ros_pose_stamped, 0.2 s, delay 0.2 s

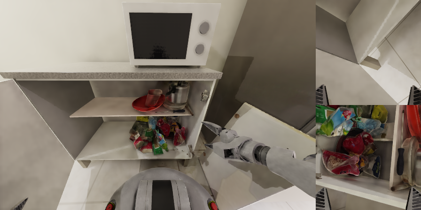R 391 -256 412, 82 20 -53, 52 12 85, 119. L 133 528 237, 76 32 -57, -29 -62 -73, 119. Base. Camera 38 24 813, 86 -1 -51, -1 -100 0
right_pose: {position: {x: 0.3910, y: -0.2562, z: 0.4118}, orientation: {x: 0.542, y: 0.688, z: 0.379, w: 0.298}}
right_gripper: {position: 0.1191}
left_pose: {position: {x: 0.1334, y: 0.5283, z: 0.2375}, orientation: {x: -0.834, y: 0.300, z: -0.339, w: 0.315}}
left_gripper: {position: 0.1190}
base: {forward: 0.0000, left: 0.0000, turn_left: 0.000}

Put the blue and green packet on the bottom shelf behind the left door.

right_pose: {position: {x: 0.3910, y: -0.2562, z: 0.4117}, orientation: {x: 0.541, y: 0.689, z: 0.379, w: 0.299}}
right_gripper: {position: 0.1200}
left_pose: {position: {x: 0.1824, y: 0.5161, z: 0.2277}, orientation: {x: -0.843, y: 0.190, z: -0.400, w: 0.307}}
left_gripper: {position: 0.1192}
base: {forward: -0.0001, left: 0.0000, turn_left: 0.000}
